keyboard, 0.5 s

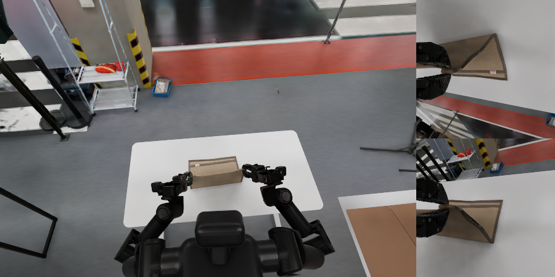R 179 1166 589, -41 74 54, 10 62 -78, 9. L -109 1169 550, 33 72 61, -11 -62 78, 9. Camera 1392, -1 82 57, 100 1 0

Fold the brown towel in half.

R> a8 f6 w58 k3 x9 L> a8 f6 w57 k3 x9
